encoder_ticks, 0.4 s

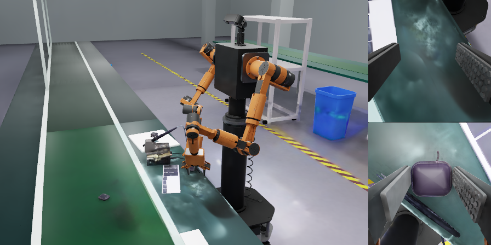R joints 133 -108 -145 -69 21 92 20, 331 104 22, 21 17 -96, 64 -77 0, 49. L joints -114 -74 94 -93 -55 124 94, 406 376 142, -26 -48 -84, -88 47 0, 65. Camera 938 1681 912, -32 -88 -34, -94 34 0
3560,821,402,1266,2282,3097,2278,49,747,1206,3115,993,1420,3458,3120,65

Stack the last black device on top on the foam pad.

3650,844,496,1158,2343,3265,2236,39,742,1204,3118,999,1420,3459,3118,67
